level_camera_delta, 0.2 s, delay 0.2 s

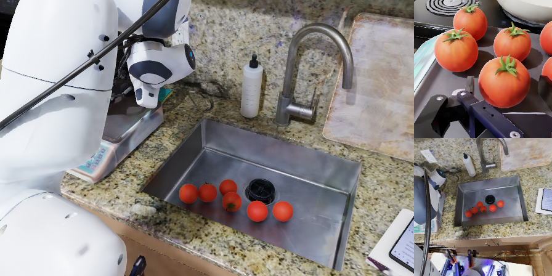R -335 550 871, -85 49 19, 22 0 98, 77. Camera 825, 0 63 77, 100 0 0

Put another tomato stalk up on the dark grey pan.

R623463438536474458499
